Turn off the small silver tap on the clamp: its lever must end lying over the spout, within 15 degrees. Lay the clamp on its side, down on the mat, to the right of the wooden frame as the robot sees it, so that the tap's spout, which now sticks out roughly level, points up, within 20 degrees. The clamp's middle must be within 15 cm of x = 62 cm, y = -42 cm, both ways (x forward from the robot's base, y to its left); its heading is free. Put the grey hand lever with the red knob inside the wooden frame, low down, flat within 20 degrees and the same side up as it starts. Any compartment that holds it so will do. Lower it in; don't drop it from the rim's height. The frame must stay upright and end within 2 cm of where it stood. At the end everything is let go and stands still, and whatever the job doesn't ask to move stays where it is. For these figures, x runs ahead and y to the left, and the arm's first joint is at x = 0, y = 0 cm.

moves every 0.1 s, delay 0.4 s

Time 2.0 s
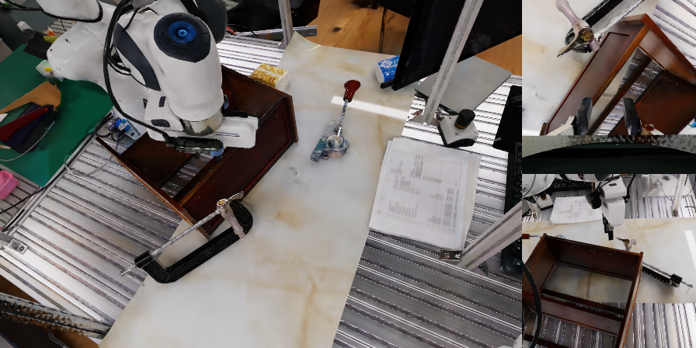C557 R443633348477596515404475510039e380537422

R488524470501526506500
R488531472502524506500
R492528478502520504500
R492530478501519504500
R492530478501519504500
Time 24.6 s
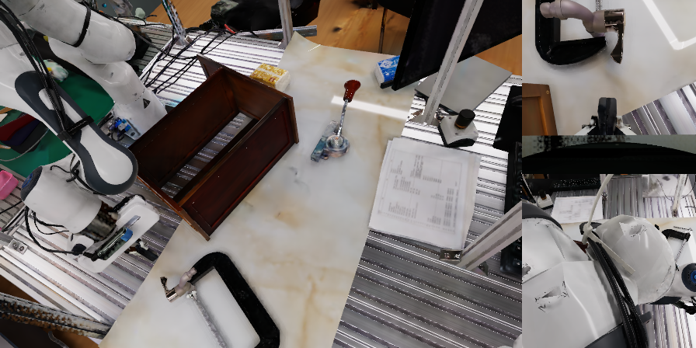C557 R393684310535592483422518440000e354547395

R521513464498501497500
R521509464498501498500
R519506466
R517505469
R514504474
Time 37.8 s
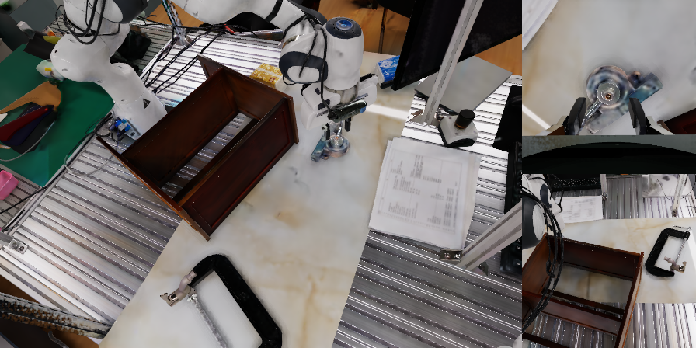C557 R520682393500600501406500466054e418566418

R504514496
R504508495
R504505495
R504503495
R504502495
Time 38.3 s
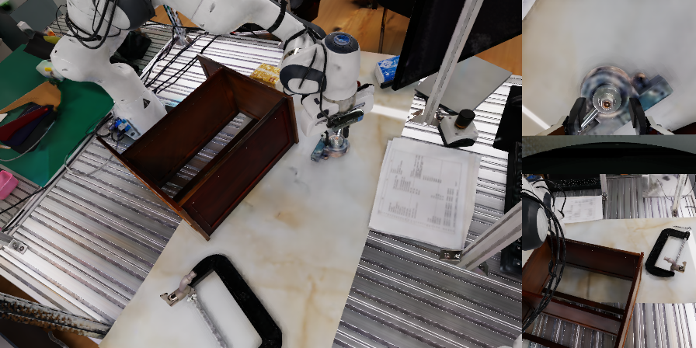C557 R519690393500600502406501465054e420569418

R504502495
R504502495
R504502495499501500478
R505502497499500500478
R505502499499500500490
R503502500
R503502500
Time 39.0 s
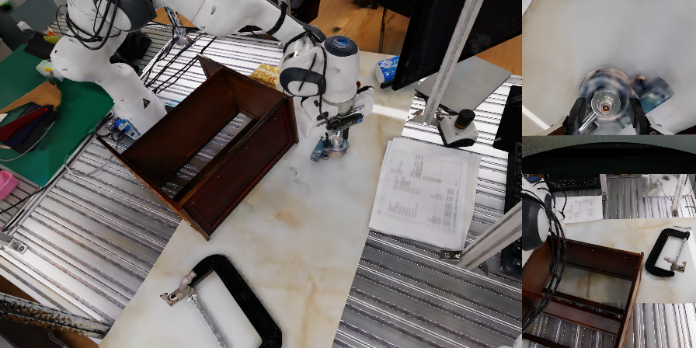C557 R519692393500600501406501465048e421570417

R503502500
R502502500500500500465
R501502500500500501465
R500502501500500501465
R499502501
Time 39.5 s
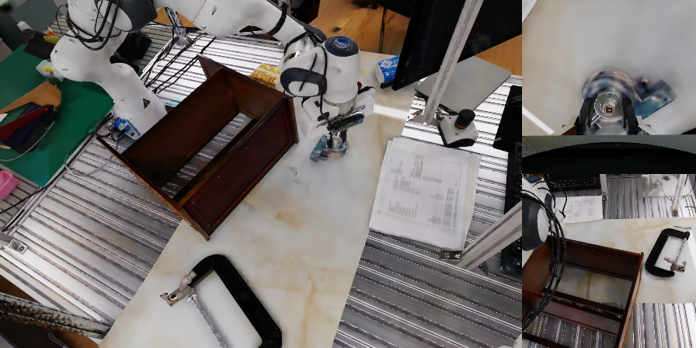C557 R520692392501600501406501465035e421570418

R499502501
R498493501
R498484501
R498467501
R498450501
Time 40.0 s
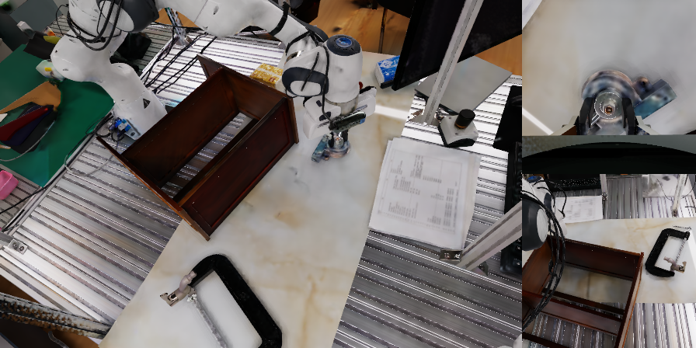C557 R521692392500600500406500465035e422571418

R499429501
R499410501
R497422503
R494418505
R492417507
R485414506502501498490
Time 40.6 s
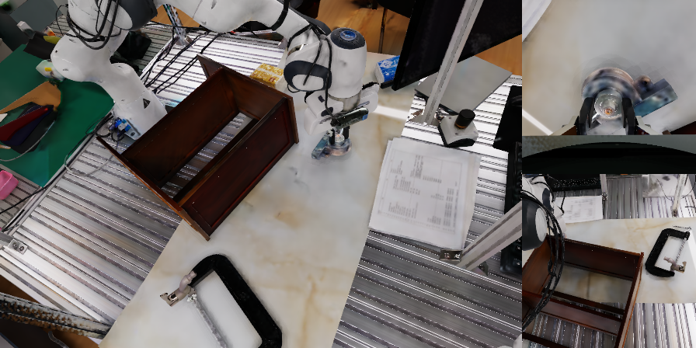C557 R521685391499600500406499465035e421569419

R487430507503501498490
R481430506503501497490
R466434503503502497490
R452434499503503497490
R454447500503502497490
